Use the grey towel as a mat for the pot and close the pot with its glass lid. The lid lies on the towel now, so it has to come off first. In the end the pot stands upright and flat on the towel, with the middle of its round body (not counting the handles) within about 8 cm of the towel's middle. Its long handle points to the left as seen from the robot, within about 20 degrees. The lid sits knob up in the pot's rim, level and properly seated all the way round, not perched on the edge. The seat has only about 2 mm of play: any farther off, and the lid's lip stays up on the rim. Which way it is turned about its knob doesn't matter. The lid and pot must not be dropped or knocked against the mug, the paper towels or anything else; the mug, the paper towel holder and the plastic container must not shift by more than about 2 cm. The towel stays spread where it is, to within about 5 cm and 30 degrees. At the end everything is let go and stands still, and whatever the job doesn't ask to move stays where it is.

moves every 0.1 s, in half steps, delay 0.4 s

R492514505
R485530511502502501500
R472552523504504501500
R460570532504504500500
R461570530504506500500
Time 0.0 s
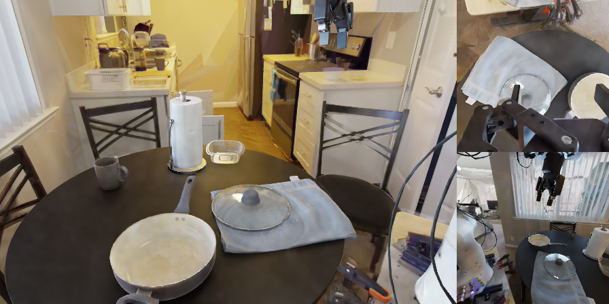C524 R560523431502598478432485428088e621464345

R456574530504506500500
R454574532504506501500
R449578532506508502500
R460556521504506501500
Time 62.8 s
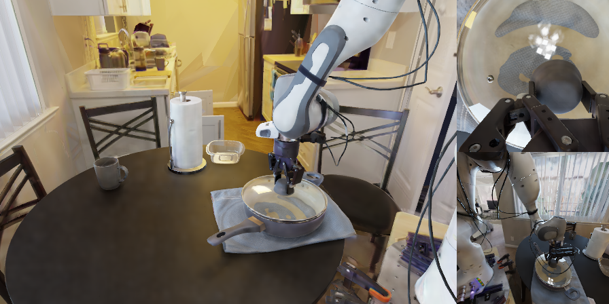C524 R542627452502600501549500413056e586476388

R508510501
R508510501
R506508500
R505508498
R504508495
R503508497
R503508497
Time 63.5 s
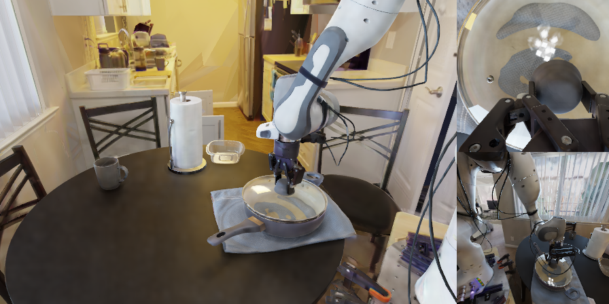C524 R543628453503600502550500414056e586476388

R503508497
R504508495
R504508495
R504508495
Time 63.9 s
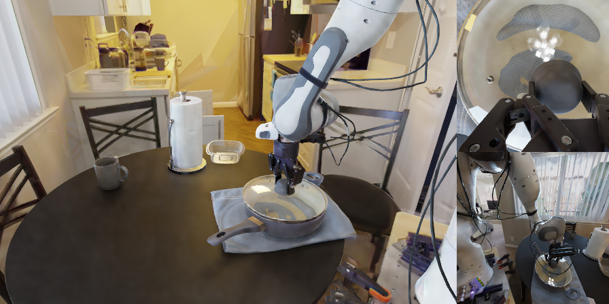C524 R543628453504600503550501414056e585476388

R504508495
R504494495
R504480495
R503452497499502497490
R501426496500502496490
R501406498500500494490
R496386500502498494490
R496398500
R496418500
R499438497
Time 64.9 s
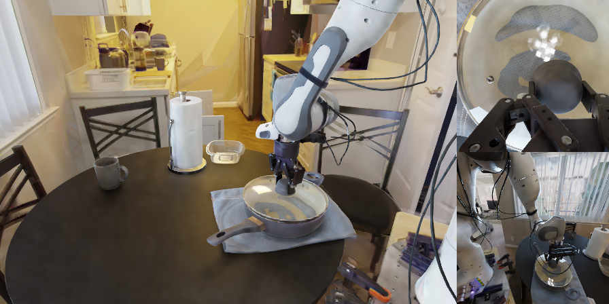C524 R544627452505600502549499413056e586476387

R500452496
R500456496
R500456496
R499458497
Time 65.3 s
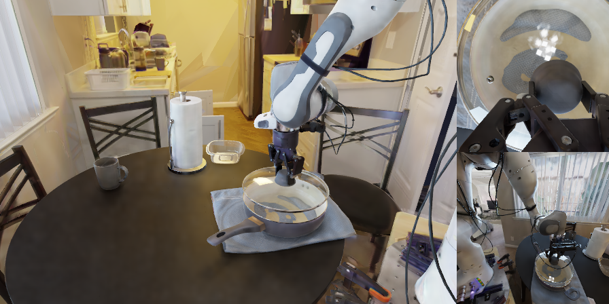C524 R543619453506600503548499413056e588473383

R496464499
R498476499
R499490497
hold
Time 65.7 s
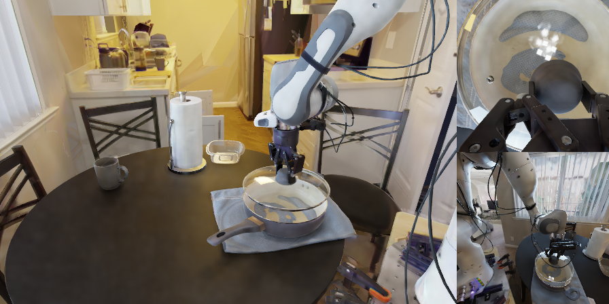C524 R543618452507600502549498413056e588472382

R501508498
R500508500
R499506504
R498504506
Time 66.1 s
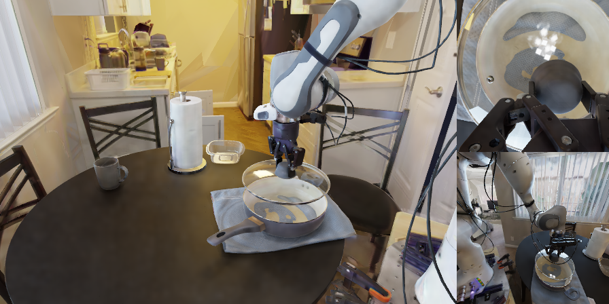C524 R543613452507600503549500413056e590470378

R498504506
R498504506
R498504506
R498504506
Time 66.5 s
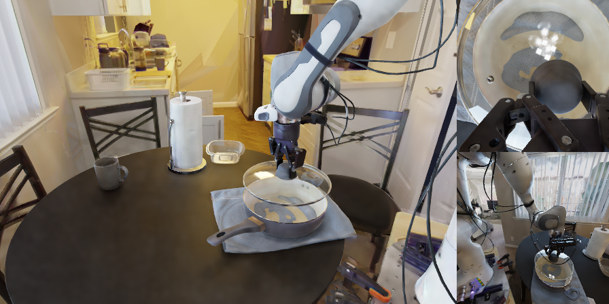C524 R543613452507600503550499413056e590470378

R498504506
R496504505
R496502505
R494502504
R497500503
R497500503
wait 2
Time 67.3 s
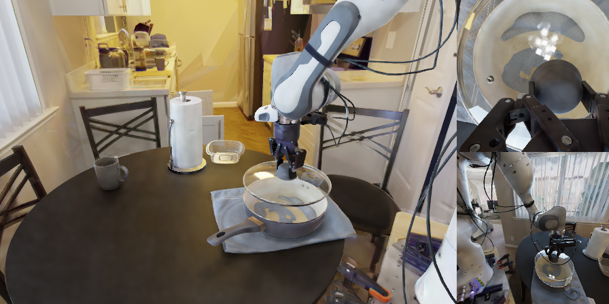C524 R543614452507600503550499413055e590470379

hold
hold
hold
R503510499
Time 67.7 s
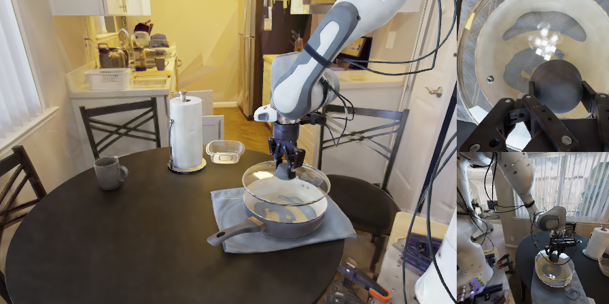C524 R543614453507600503550500413055e590471379

R505520498
R507528498
R507534498
R507534498
R507532498
R506528500
R506526500
R507522503
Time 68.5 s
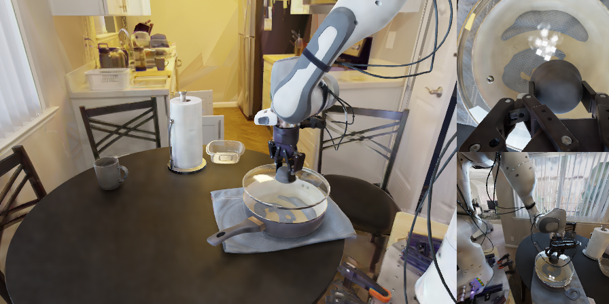C524 R543617452506600503550499413055e589472381

R507520503
R509518504
R509518505
R509516505
